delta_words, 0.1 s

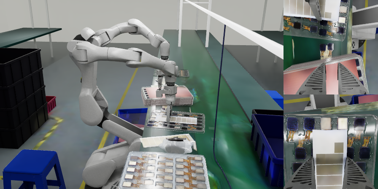R 189 810 1752, 0 100 0, 22 0 97, 99. L 165 691 2000, -1 100 0, -99 -1 11, 38. Camera 831, 0 34 94, 100 0 0

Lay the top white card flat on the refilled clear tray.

R right 0 open 14 L right 0 open 1
